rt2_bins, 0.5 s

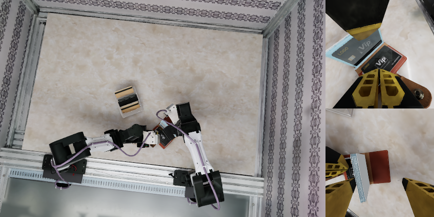R 239 -191 65, 18 24 -96, 71 -70 -4, 93. L 179 -102 19, 18 -77 -61, -98 -11 -15, 0. Camera 55 -150 1451, 18 2 -98, 11 -99 0

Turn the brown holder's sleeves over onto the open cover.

0 133 124 127 129 128 129 0 128 127 128 128 128 128 255
